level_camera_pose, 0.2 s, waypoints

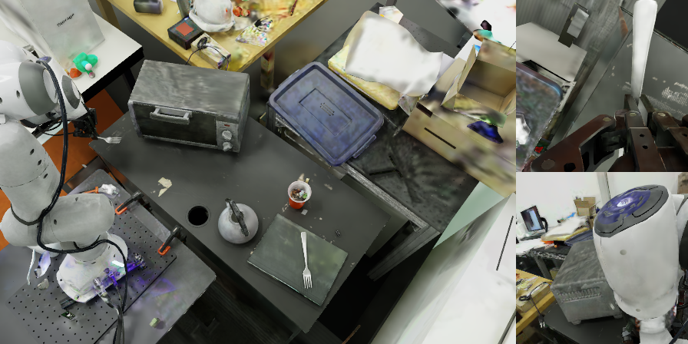R -596 1213 764, 12 99 -12, 20 10 98, 8. Camera 1299, 0 89 45, 100 0 0
R351803441512599488520510598008

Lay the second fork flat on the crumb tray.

R351803441512599488520510598000
